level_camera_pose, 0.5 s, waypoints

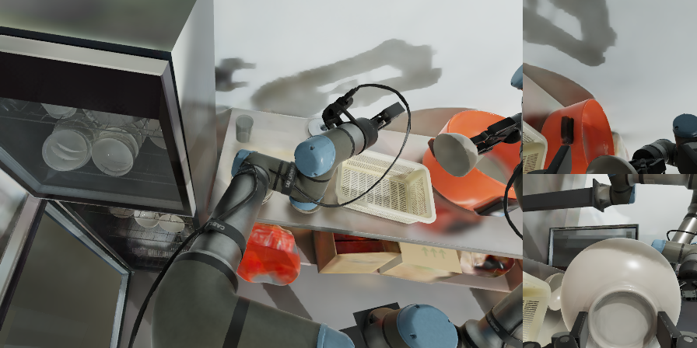R 662 534 506, -90 33 -29, -31 -94 -10, 60. L 379 463 516, 76 16 63, 29 -95 -11, 88. Camera 939, 9 82 57, 99 -10 0
R665634376410533471469406490060 L595616379576516563529405489088

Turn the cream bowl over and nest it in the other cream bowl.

R665634376410533471469406490020 L638623365595502532503400496088
